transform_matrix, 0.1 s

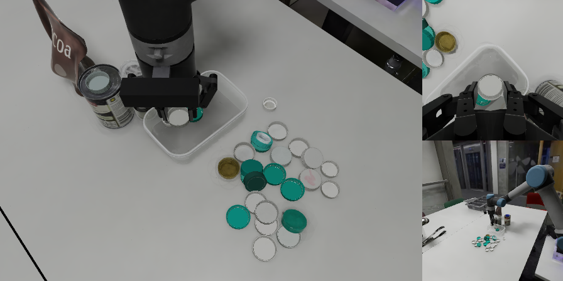R 659 44 94, -1 0 -100, 73 -68 -1, 36. Camera 808 298 547, -30 -34 -89, -74 67 -1
matrix: 0.681 0.733 -0.007 0.659 0.733 -0.680 0.005 0.044 -0.001 -0.009 -1.000 0.094; gripper: 0.036

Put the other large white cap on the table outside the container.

matrix: 0.524 0.852 0.003 0.697 0.852 -0.524 0.001 0.117 0.003 0.002 -1.000 0.085; gripper: 0.000
